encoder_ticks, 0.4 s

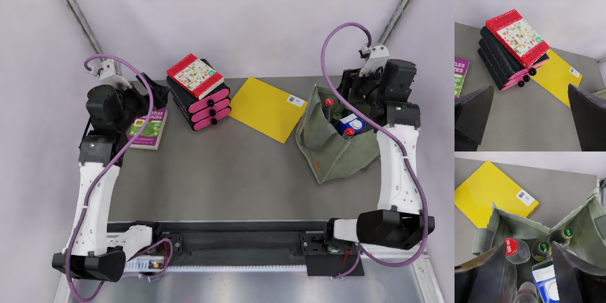R joints -10 76 88 -39 -17 -9, 387 -325 345, 89 15 -43, 17 -99 0, 55. L joints -5 61 78 -28 6 -26, 344 247 395, 97 -17 -20, -7 -89 45, 86. Camera -172 13 959, 49 3 -87, 0 -100 -4
1937,2909,3053,1608,1859,1945,55,1994,2745,2937,1731,2112,1756,86

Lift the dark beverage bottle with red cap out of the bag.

1940,2944,3050,1604,1765,1885,54,1994,2745,2937,1731,2112,1756,86
